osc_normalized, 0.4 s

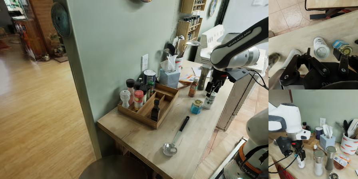R 309 -241 106, -1 -1 -100, 5 100 -1, 76. Camera 40 527 592, 67 -48 -56, -58 -81 0

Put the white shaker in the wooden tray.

[0.000, -0.001, -0.017, -0.001, -0.007, 0.009, 0.18]
